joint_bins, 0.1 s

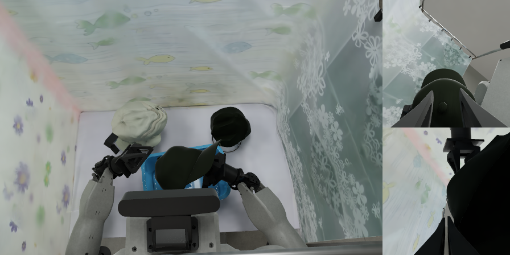R joints 25 -34 11 125 118 3 -45, 350 -71 388, 36 84 40, -88 16 45, 4. L joints -16 22 -6 -121 75 33 61, 357 90 459, 10 -77 63, -78 34 53, 36. Camera 70 -33 1408, 36 -2 -93, -4 -100 0

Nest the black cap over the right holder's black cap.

128 128 128 128 129 128 128 0 129 127 126 127 127 127 127 101
